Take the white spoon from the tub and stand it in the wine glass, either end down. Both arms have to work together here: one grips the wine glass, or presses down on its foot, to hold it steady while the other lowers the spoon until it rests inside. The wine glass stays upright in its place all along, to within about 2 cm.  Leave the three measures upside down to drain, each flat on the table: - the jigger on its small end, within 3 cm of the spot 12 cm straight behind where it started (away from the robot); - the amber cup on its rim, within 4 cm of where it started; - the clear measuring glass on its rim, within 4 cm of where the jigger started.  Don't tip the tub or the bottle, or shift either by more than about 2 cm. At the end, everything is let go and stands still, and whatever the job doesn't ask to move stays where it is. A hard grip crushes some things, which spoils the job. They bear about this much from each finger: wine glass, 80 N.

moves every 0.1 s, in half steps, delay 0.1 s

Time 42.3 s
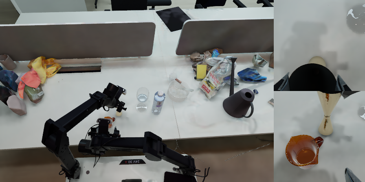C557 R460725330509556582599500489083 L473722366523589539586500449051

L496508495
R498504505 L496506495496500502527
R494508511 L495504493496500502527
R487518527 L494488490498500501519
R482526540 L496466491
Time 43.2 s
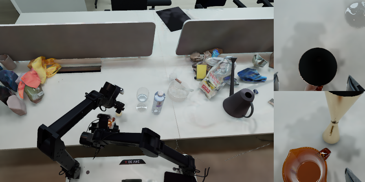C557 R459732342510555583599499488083 L467711362523588541588500452077

R494518518 L403402522538476487500
R494512507 L385412519544472486500
R494508502496496502488 L368424511549468488500
R494508502496498502488 L363432502553466491500
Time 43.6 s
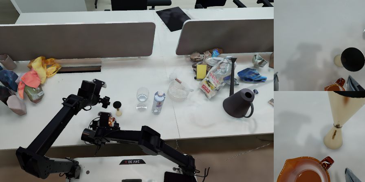C557 R459734344510555583599499489078 L444696364518574565596502471077

R496504500496498502467 L365438486555464497500
R495500498497498503472 L367434477558464500500
R495500498497498503486 L370428463561462507500
R495502498497500503487 L376424451563460511500
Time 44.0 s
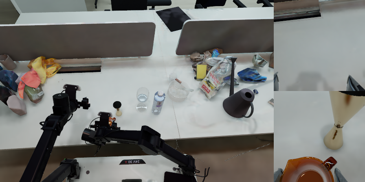C557 R459735345510555583599498489058 L417687358497548588600507499077

R494502496497500503487 L401432450554466515500
R497502497496500502487 L423442454545472516500
L456458471531484511500
L479468487518492508500
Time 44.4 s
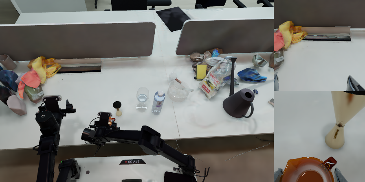C557 R458735344509556582599499489058 L401680349477524594597511520077

L495476498511500506500
L497482499508500503500
L500482500506502504500
L501480502508502503500
